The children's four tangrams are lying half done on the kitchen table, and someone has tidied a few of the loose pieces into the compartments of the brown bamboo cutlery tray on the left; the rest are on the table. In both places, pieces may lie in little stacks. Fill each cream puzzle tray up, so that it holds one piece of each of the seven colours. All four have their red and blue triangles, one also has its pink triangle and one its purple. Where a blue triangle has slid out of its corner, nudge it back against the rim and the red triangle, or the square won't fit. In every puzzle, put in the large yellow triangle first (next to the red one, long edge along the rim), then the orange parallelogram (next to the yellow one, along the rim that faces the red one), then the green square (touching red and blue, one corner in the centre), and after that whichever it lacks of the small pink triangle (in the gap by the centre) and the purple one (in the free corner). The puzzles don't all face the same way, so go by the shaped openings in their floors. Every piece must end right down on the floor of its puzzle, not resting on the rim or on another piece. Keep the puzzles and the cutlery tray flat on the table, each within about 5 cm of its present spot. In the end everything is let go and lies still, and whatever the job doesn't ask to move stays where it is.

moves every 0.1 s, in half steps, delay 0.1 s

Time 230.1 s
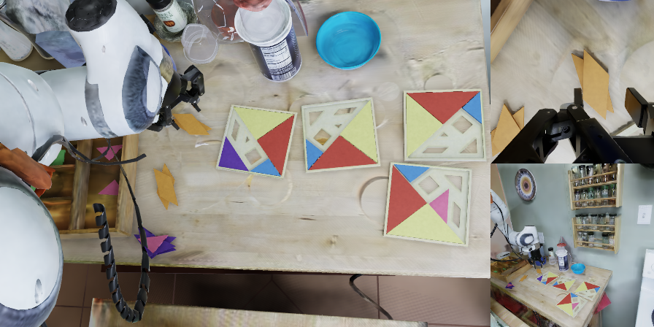C568 R423707342500600500578500563047e429563255

R499508497
R499514497
R497522496
R496526498
R497526501502502501500
R496520503
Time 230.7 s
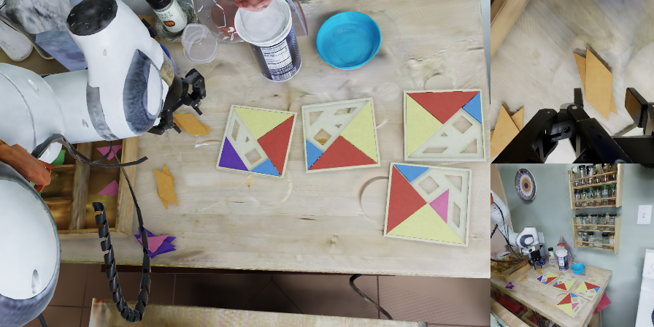C568 R423709341501600499578500563047e428563256

R498518504
R496516503
R496514503
R496514503
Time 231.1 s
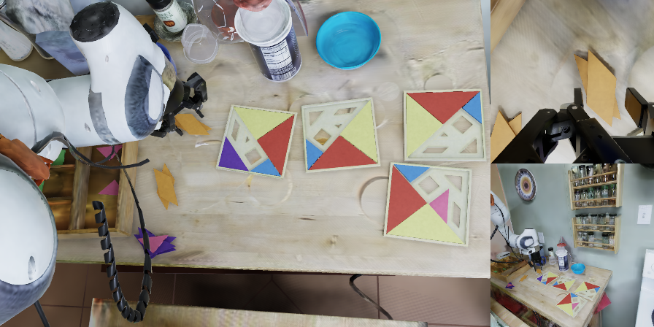C568 R423712341501600500578499562047e427565258

R498512504
R498508504
R498506504
R498502504
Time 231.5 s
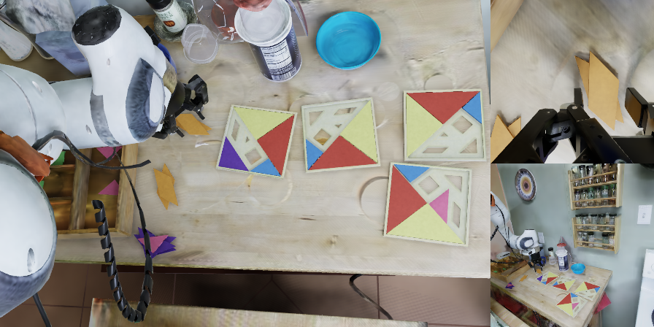C568 R423713341501600499579499562047e426565259

hold
hold
hold
R499502502501500503500
R500502500501500503475
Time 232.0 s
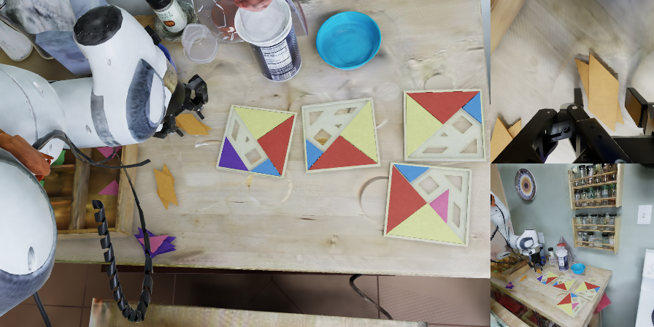C568 R423713341501600500579500561047e426565259

R500502500499498502475
R500500500500498500478
R500500500500500500487
R499500497500500500493
